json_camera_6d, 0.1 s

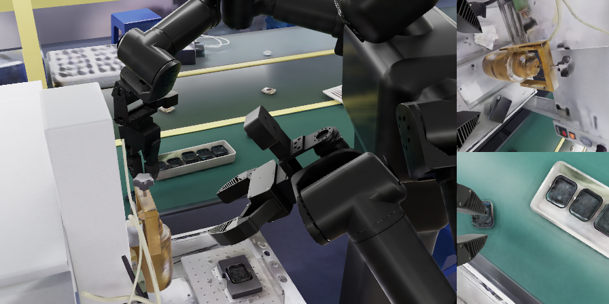R -202 60 1267, 0 86 50, 83 28 -48, 26. L -30 111 855, -81 43 40, 14 -52 84, 94. Camera 765, 0 -86 -51
{"right": {"position": [-0.202, 0.060, 1.267], "rotation": [0.558, -0.417, 0.718, 0.830, 0.282, -0.481], "gripper": 0.026}, "left": {"position": [-0.030, 0.111, 0.855], "rotation": [-0.573, -0.737, -0.359, 0.141, -0.520, 0.842], "gripper": 0.094}}

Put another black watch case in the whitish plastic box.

{"right": {"position": [-0.216, 0.079, 1.261], "rotation": [0.501, -0.443, 0.744, 0.865, 0.259, -0.429], "gripper": 0.026}, "left": {"position": [-0.030, 0.111, 0.855], "rotation": [-0.573, -0.737, -0.359, 0.141, -0.520, 0.842], "gripper": 0.094}}
